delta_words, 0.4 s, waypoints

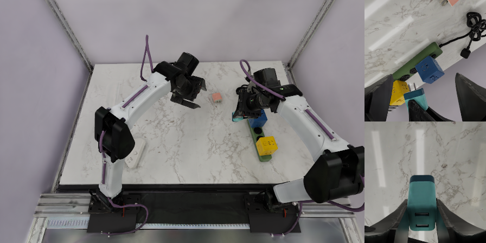R 208 691 424, -29 85 43, 95 32 2, 27. L 53 666 496, 30 89 34, 37 -44 82, 68. Camera 855, -2 87 50, 100 3 0

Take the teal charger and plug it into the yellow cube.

R right 60 up 10 near 50 tipnear 9 ccw 4 tipright 9 close 27 L right 2 down 4 tipnear 1 tipleft 1 open 1
